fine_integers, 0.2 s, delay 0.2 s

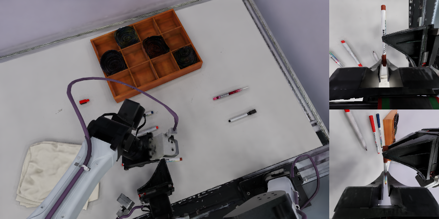R 174 9 77, 96 -3 -26, 26 -6 96, 9. L 202 61 84, -34 -33 -88, -93 25 26, 13. Camera 152 4 755, 26 -9 -96, -34 -94 0
17370,907,7695,14625,13412,10833,918,20170,6103,8374,16784,-20543,582,1345

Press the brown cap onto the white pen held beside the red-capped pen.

17363,1103,7666,14690,13405,11051,0,20085,5270,8412,16830,-20463,713,0
